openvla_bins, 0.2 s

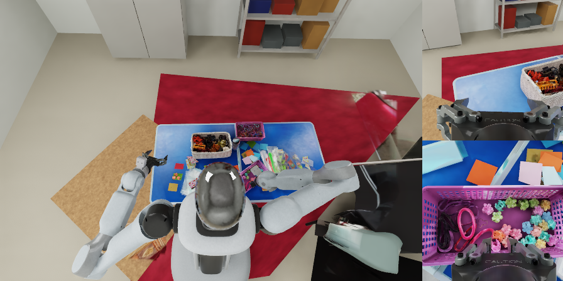R 271 269 1429, -7 22 97, 83 -54 18, 27. L -303 72 1297, 23 -41 88, 95 28 -12, 101. Camera 1432, 2 -46 -89

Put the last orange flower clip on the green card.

128 129 132 128 128 128 67 128 128 128 128 128 128 255
